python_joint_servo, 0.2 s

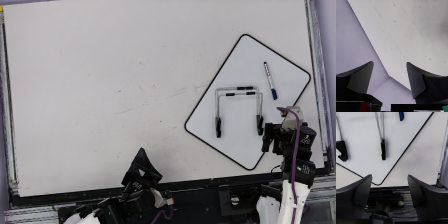R joints -22 58 49 -54 -10 -14, 206 -364 146, 49 -1 -87, -9 -100 -4, 80. L joints -71 59 37 -28 -26 63, 184 92 153, 61 -41 -68, -55 39 -74, 78. Camera 258 -9 1520, 5 -1 -100, -11 -99 0
right.servo_j([-0.391, 1.007, 0.859, -0.946, -0.176, -0.237])
right.gripper.move(0.080)
left.servo_j([-1.241, 1.022, 0.650, -0.489, -0.456, 1.096])
left.gripper.move(0.078)

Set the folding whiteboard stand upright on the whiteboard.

right.servo_j([-0.387, 1.006, 0.891, -0.980, -0.206, -0.235])
left.gripper.move(0.079)
